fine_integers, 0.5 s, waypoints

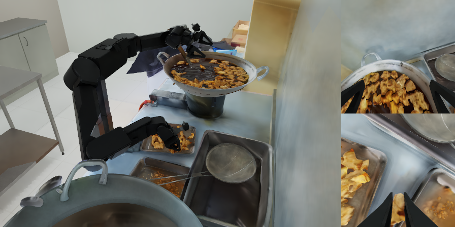R 426 -141 106, 43 23 -87, 54 -84 4, 17. L 458 202 481, 94 0 -35, -12 -94 -31, 99. Camera 698 -1001 924, -28 78 -56, 94 34 0
42614,-14054,10566,-28245,-8398,-7522,1708,45794,20231,48123,-23977,4175,-16653,9886

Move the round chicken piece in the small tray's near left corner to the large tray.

42695,-21260,8474,-29649,-6809,-7580,1414,45794,20231,48123,-23977,4175,-16653,9885
